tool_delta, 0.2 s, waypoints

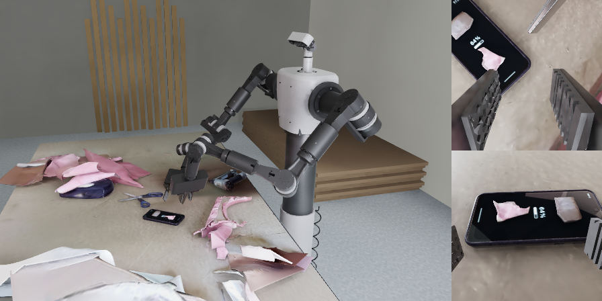R -231 810 1589, -28 58 -77, -94 1 34, 80. L -170 759 1503, -21 88 42, 90 0 44, 35. Camera 874, 0 34 94, 100 0 0

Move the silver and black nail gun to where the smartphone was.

R522492453500501499501 L498500502499500500499
